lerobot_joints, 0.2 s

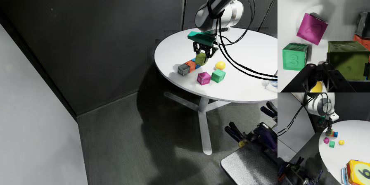R joints 6 44 -12 -100 15 144 62, 664 -60 120, 3 1 -100, 97 25 3, 49. Camera 134 551 614, 67 -23 -70, -43 -90 -11
{"j1.pos": 5.9, "j2.pos": 44.5, "j3.pos": -12.0, "j4.pos": -100.1, "j5.pos": 15.0, "j6.pos": 143.7, "j7.pos": 61.8, "grip.pos": 56}

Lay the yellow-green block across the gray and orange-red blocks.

{"j1.pos": 7.9, "j2.pos": 50.1, "j3.pos": -13.4, "j4.pos": -88.6, "j5.pos": 14.3, "j6.pos": 136.4, "j7.pos": 69.2, "grip.pos": 10}
